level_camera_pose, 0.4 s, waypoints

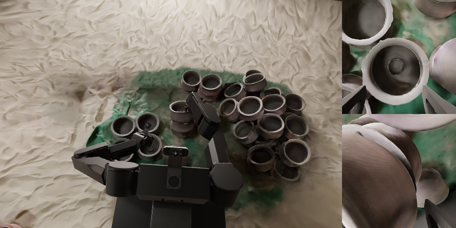R 166 1239 734, -16 97 -19, 60 -6 -80, 63. L -130 1246 560, 19 88 43, 90 1 -43, 67. Camera 1498, 2 86 52, 100 -2 0
R541810434484597481560494420063 L467811390519588543590501457067

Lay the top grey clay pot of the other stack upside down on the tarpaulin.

R541810434485597481561494421000 L467811390519588543590501457068
